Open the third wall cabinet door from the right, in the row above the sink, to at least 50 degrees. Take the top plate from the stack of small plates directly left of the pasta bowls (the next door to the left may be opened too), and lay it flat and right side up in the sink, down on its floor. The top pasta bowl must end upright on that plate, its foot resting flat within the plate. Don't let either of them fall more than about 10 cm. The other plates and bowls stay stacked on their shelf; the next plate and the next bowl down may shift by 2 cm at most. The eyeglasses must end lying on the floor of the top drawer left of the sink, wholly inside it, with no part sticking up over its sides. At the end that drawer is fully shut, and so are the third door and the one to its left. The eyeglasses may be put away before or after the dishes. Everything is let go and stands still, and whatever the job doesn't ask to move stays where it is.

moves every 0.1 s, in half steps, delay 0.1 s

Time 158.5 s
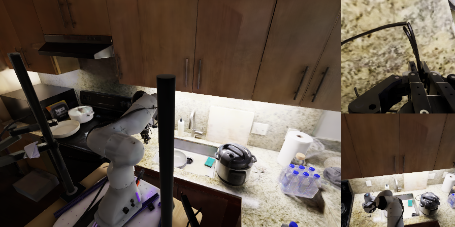C529 R442738537500600500570501429011e471600451

hold
hold
hold
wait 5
R484496482498510499490
R465494464494520499490
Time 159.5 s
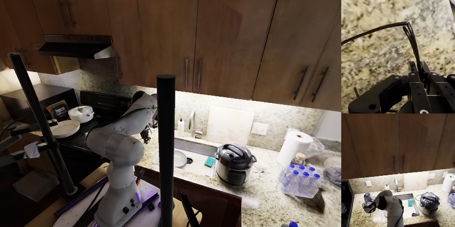C529 R441738537500600501569501428011e470600451

R446490442491530501490
R434484426489536500490
R441476425489534500490
R443470419489534500490
R445466416489538500490
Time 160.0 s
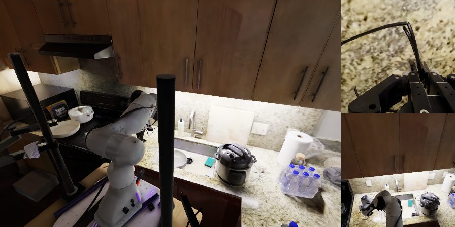C529 R430740530499600497556498417011e468599452

R452466419489536500490
R449468415487536499490
R447470415487538499490
R452472419489536500490
R448474417488538497490
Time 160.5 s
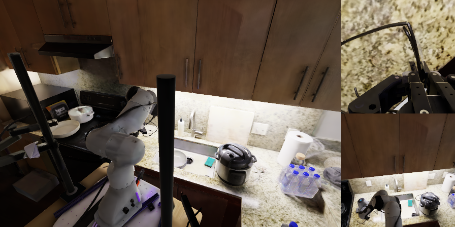C529 R417737518496599490534492406011e464593452

R449474415488538497490
R453476421489536495490
R452476419489536495490
R450478418489538495490
R457480423489536495490
